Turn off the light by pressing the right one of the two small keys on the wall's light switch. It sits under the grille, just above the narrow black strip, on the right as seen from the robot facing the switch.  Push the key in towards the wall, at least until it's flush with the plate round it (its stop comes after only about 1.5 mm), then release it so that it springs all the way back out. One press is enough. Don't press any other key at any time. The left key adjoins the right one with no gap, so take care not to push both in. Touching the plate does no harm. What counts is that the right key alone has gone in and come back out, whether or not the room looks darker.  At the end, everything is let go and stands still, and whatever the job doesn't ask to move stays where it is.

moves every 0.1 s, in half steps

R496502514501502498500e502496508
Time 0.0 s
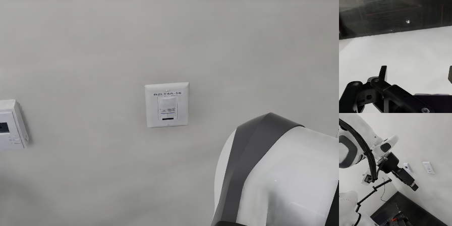C553 R558664334510598519401508508088e500580215

R483508553505504496500e507486533
R457516611511508490500e514472571
R418532671519510489500e520460613
R370554713524510492500e521456652
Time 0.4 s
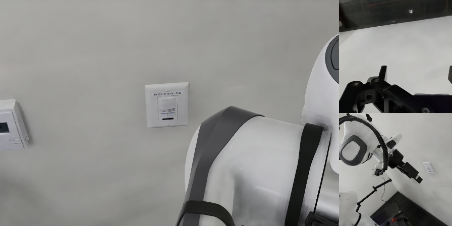C553 R551666348515596525401512512088e501577222

R394548665517508496500e518466628
R366562668518508505500e513472642
R342564667524506511500e509480649
R307570666527506517500e501490653
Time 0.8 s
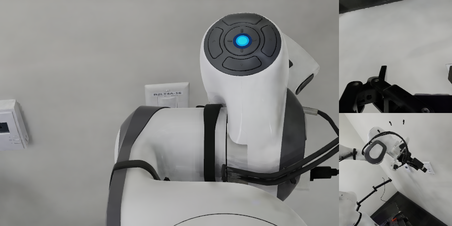C553 R529675372515592535402511515088e503573240

R302572641524504522500e496496643
R347558601516502520500e497502612
R415534562510502514500e498504573
R469510537506504506500
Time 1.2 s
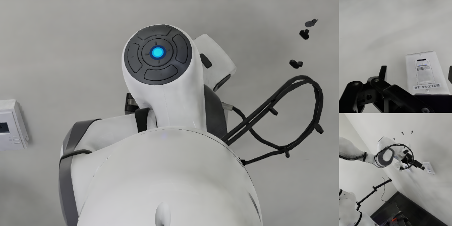C553 R506684385508591542401502515088e502572255

R495494523505504503500
R499488516
R500490512
R499492509
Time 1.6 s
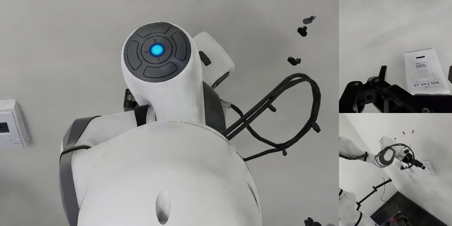C553 R506684386508590543401501516088e502572257

R500494507
R500498504
hold
hold
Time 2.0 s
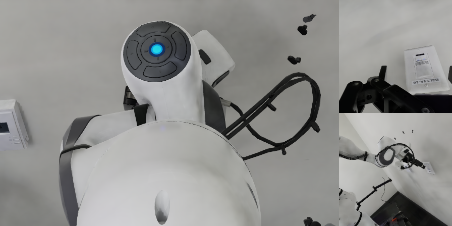C553 R506683387508590543401500517088e502572257

hold
hold
R500524504499500502460
R499548509499502502460
